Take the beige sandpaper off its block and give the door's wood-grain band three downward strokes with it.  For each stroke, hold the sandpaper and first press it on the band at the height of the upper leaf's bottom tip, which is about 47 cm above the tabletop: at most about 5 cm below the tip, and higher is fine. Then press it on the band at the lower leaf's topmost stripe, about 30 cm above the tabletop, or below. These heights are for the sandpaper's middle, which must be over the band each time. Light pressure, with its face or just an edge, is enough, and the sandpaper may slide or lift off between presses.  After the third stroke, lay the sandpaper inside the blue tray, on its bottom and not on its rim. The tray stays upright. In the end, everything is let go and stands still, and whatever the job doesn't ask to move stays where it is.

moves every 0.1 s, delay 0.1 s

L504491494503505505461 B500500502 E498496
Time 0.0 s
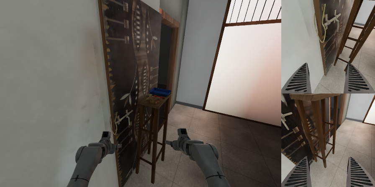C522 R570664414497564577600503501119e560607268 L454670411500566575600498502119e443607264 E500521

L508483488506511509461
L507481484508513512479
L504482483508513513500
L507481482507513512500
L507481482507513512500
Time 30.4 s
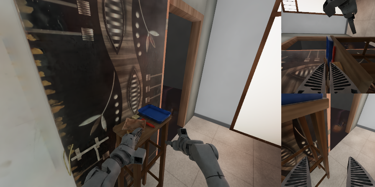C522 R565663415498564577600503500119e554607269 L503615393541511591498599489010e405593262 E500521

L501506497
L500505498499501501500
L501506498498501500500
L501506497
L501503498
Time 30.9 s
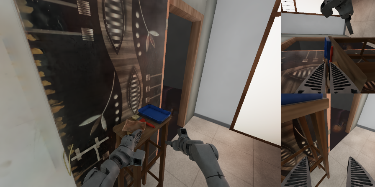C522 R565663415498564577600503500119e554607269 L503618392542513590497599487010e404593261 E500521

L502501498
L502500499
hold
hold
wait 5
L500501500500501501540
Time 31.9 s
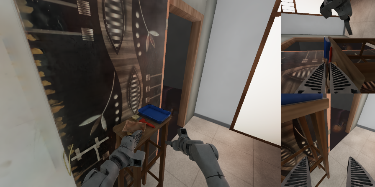C522 R565663415498564577600503500119e554607269 L503618392542513590497599487010e404592261 E500521

L500502500500500501540
L499502501500500500527
L499502501500500500507
L500502503499494500500
L501501504498489501500
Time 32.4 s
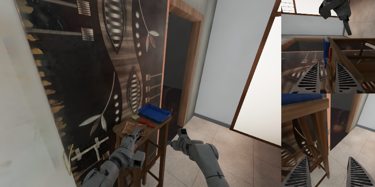C522 R565663415498564577600503500119e554607269 L503620392541514590496599486050e407594261 E500521

L502498505498489500500
L502497506498489499500
L500498506498487500500
L501497505498488500500
L500496505500493499500
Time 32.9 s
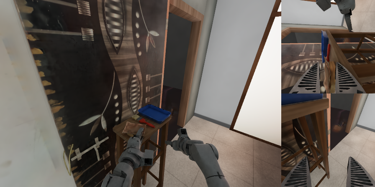C522 R565663415498564577600503500119e554607269 L505620393522518596498598482050e419602262 E500521

L499497504
L498499502
L498499501
L498499501
hold
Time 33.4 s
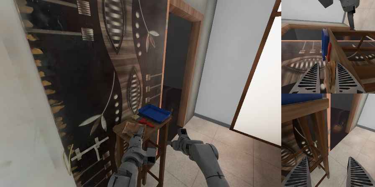C522 R565663415498564577600503500119e554607269 L504620394520518596499598482050e423604262 E500521

hold
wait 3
L500500500500500500460
L500500500500500500460
L500500500500500500468
L500500500500500500491
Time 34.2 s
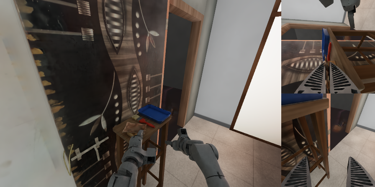C522 R565663415498564577600503500119e554607269 L504619394520517596499598482010e423604263 E500521

L500500500500500500491
L500500500500500500491
L500499500
L500498500
L500497500
L500495500
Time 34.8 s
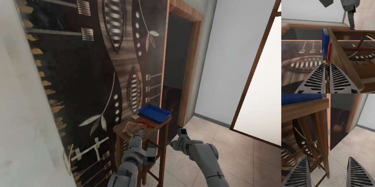C522 R565663415498564577600503500119e554607269 L504619394520518596499598482010e423604263 E500521

L500473501
L500452501
L498443508501500498491
L496447514501500496491
L495455517502499490491
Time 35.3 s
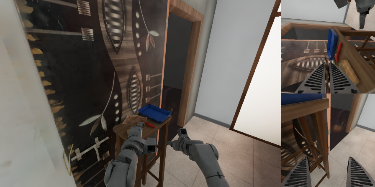C522 R565663415498564577600503500119e554607269 L503601396519518596501598482010e423603267 E500521

L498463516502498484491
L496464519502497481491
L493458523502496480491
L492455525502497480491
L493454526503497480491
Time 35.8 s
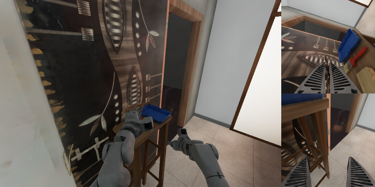C522 R565663415498564577600503500119e554607269 L500582407519509598532594485010e429603273 E500521

L493453526503497480491
L493455526502497480491
L493455526502496480491
L493455526502496480491
L493455526502497480491
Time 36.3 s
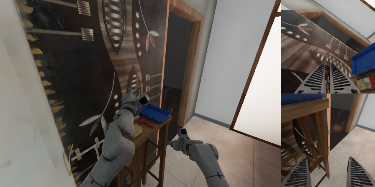C522 R565663415498564577600503500119e554607269 L496561420514500599562578491010e441603282 E500521

L493454526502497480491
L493454526502497480491
L494454526503497480491
L494454526503497480491
L495454526502497480491e523477532
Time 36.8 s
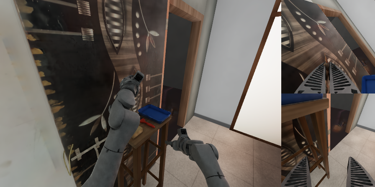C522 R565663415498564577600503500119e554607269 L491540433507493600585552498010e457597293 E500521

L495454526502497480491e518473534
L491452526503497481491
L492453526503497481491
L496452525503497480491
L500458520503498480491e518470522
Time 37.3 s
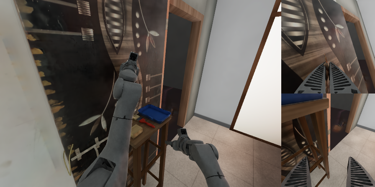C522 R565663415498564577600503500119e554607269 L485520446497490599598521505010e468584306 E500521

L501465515503498480491e508475519
L489470518500496486491
L486469523498496490491
L486470523497497495491
L484475520496497498491
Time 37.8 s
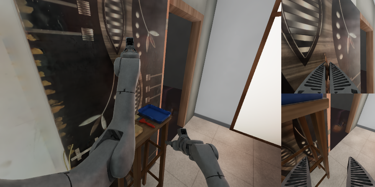C522 R565663415498564577600503500119e554607269 L481507456489493599599498511010e472569316 E500521

L485481517496497499491e485468521
L489485513497497499491e483473518
L485488511497497500491
L488491509
L490494507
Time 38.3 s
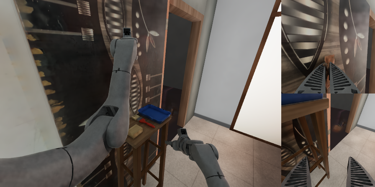C522 R565663415498564577600503500119e554607269 L475501463485500599599498515010e467557324 E500521

L493497506e483496505
L494497505e481497505
L490497504
L490498504
L491498504
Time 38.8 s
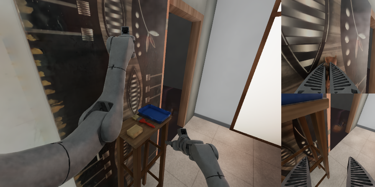C522 R565663415498564577600503500119e554607269 L474500465485500599599498515010e462554326 E500521

L492497504e486497503
L493496504e484497503
L491496503
L492497501
L493497501
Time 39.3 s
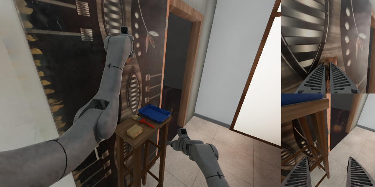C522 R565663415498564577600503500119e554607269 L474500466486500599599498514010e459553327 E500521

L493497501
L493497501
L493497501
L493497501
L493497501
L493497501
L493497501
L494497500
L497512503
L500526505
L501538507
L501542508
L501542509e489521494
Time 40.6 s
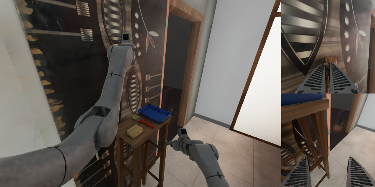C522 R565663416498564577600503500119e554607269 L475510468486499599599497514010e458559325 E500521

L501543509e487518494
L498542510
L499542510
L500546509
L500547508
